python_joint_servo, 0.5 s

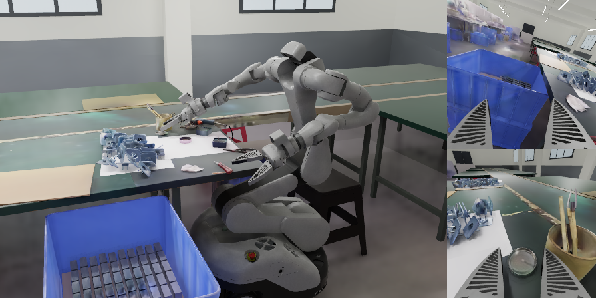R joints -130 -73 38 -139 93 -8 -59, 502 -443 45, 80 -32 -50, -37 -93 0, 81. L joints 141 -17 -10 -168 -16 31 -10, 355 270 52, 93 2 -36, 13 -95 28, 119. Camera 921 1627 682, -32 -88 -34, -94 34 0
right.servo_j([-2.266, -1.271, 0.669, -2.420, 1.620, -0.134, -1.029])
right.gripper.move(0.081)
left.servo_j([2.467, -0.299, -0.174, -2.934, -0.287, 0.533, -0.182])
left.gripper.move(0.119)

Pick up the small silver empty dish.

right.servo_j([-2.195, -1.277, 0.632, -2.391, 1.668, -0.183, -1.026])
